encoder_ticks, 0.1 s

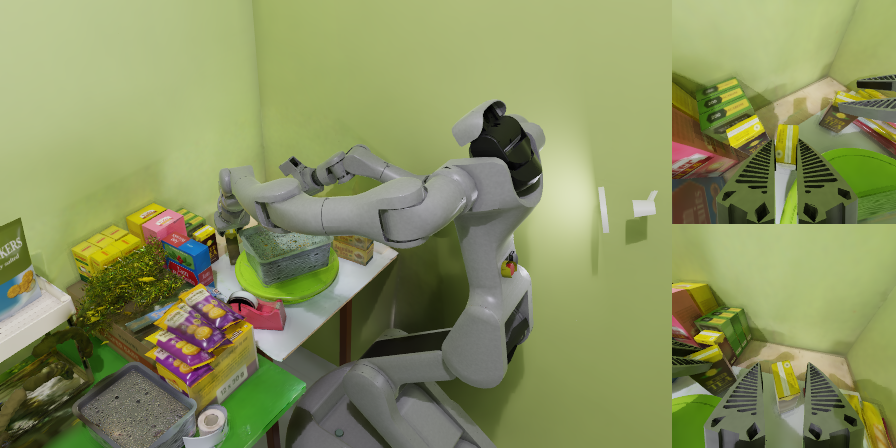R joints -46 -12 -13 -88 18 -54 -2, 761 -163 143, 79 16 -59, 20 -98 0, 79. L joints -5 17 89 -47 -79 40 -3, 760 14 129, 50 -34 -80, -55 -83 0, 36. Camera -368 1018 1163, 48 -67 -56, -81 -58 0
1520,1910,1896,1051,2257,1435,2026,79,1996,2237,3062,1517,1147,2508,2014,36

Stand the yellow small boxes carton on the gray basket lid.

1520,1910,1896,1051,2257,1435,2026,80,1984,2243,3057,1505,1140,2522,2019,31
